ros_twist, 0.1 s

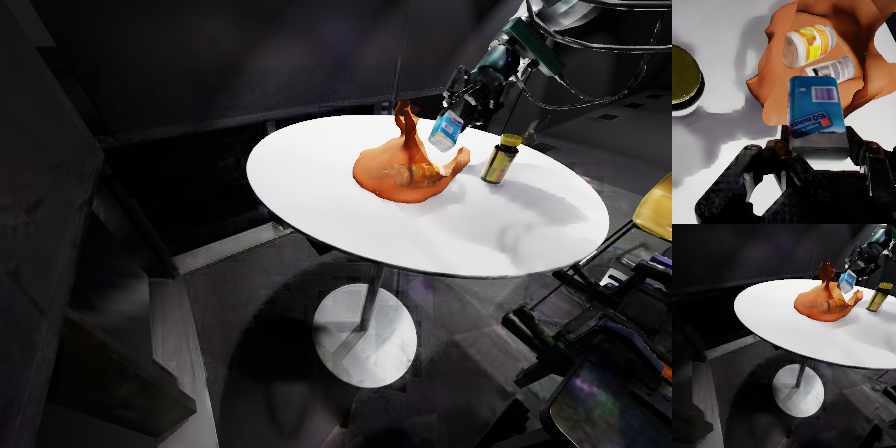R 636 -41 112, 8 61 -79, 63 58 51, 58. Camera 288 515 259, 65 -44 -62, -53 -85 4

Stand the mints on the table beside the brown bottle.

twist: {linear: {x: 0.001, y: -0.051, z: 0.035}, angular: {x: 0.04, y: -0.46, z: 0.58}}
gripper: {position: 0.018}
